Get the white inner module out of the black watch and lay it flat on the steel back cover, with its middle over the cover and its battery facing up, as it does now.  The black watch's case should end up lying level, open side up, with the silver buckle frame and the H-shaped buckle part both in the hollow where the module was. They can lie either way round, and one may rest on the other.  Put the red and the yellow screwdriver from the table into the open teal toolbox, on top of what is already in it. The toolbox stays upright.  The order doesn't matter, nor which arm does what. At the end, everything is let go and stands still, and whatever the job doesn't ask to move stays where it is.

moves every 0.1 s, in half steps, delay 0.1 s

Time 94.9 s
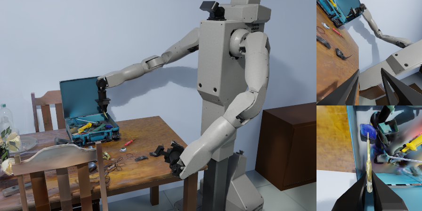C520 R400689735504600494409501458012e496612778 L515677590485488598546412496052e603614556 E477560

R500496502
R500496500
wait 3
R500524500
R500548498
R500560498500502502490
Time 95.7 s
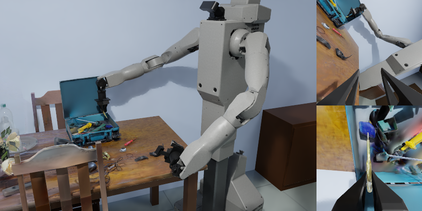C520 R398692737503600495409500458012e496613777 L515677590485488598546412496052e603614556 E477560

R509560488
R507546487
R503534495
R499524496
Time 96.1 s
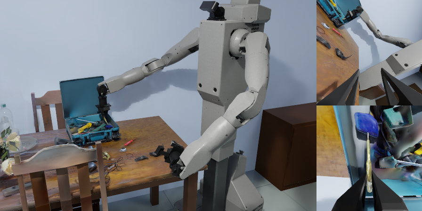C520 R400702736503600494409500458012e497617774 L515677590485488598546412496052e603614556 E477560

R499520496
R503516495
R504514493
R500512494
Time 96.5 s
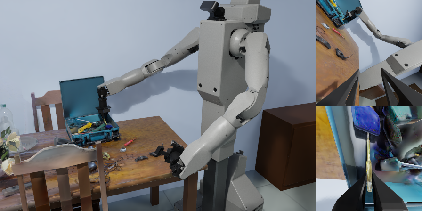C520 R400705736503600494409500459012e497618772 L515677590485488598546412496052e603614556 E477560

R499514496
R501516496
R501512496
R501506496
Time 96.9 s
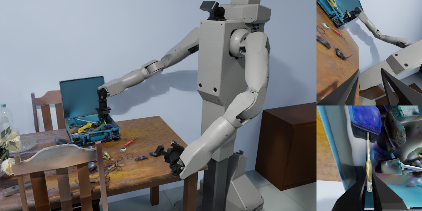C520 R400708736503600494409500459012e497619770 L515677590485488598546412496052e603614556 E477560

R501500496
R501500496500500500514
R501500496500500500510
R501500496500500500508
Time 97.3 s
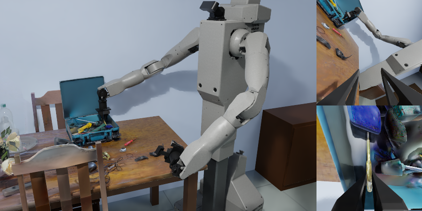C520 R399708736502600494409500459021e497619770 L515677590485488598546412496052e603614556 E477560

R501500496
hold
hold
hold
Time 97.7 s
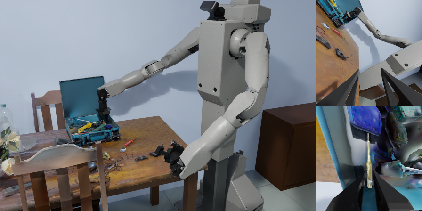C520 R400708735502600494409500458021e497619771 L515677590485488598546412496052e603614556 E477560

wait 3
R500464500
R500428500
R508404485498504500500
R510398484500508500500
R526438463496514499500
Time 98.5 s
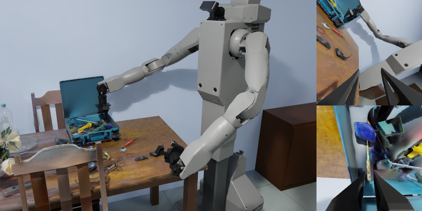C520 R400693732502600493408499461021e497616775 L515677590485488598546412496052e603614556 E477560

R537476443493518496500
R547502434491520494500
R550506430491522494500
R547498429491522496500
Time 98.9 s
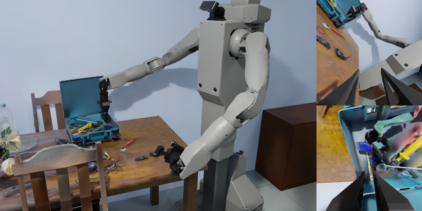C520 R407690720502599488403499475021e500617778 L515677590485488598546412496052e603614556 E477560

R542492432490522498500
R542494432490522498500
R544498431490522498500
R544498431490520498500
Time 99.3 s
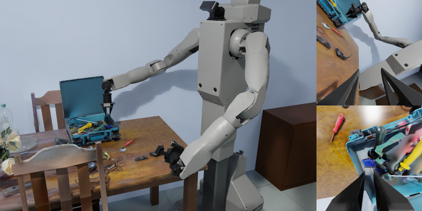C520 R414688708500598482400499492021e504622777 L515677590485488598546412496052e603614556 E477560

R548500432490520498500
R549500436490522498500
R551500436490522500500
R560506441490522500500
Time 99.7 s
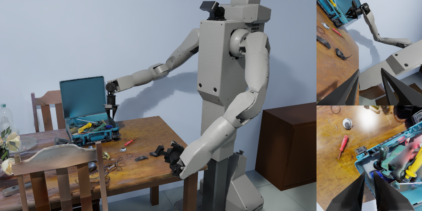C520 R421687695496597476400498507021e509628774 L515677590485488598546412496052e603614556 E477560

R567510445490522498500
R570512449490522498500
R573514454490522500500
R577516457488522499500e589560473
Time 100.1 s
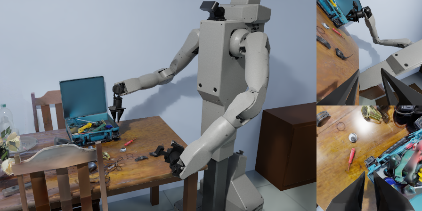C520 R432688686490595471403497524021e520637771 L515677590485488598546412496052e603614556 E477560

R580520460488522497500e622584431
R577536464490522500505
R580546460487528501505e662592380
R582552459487532501500e670584371
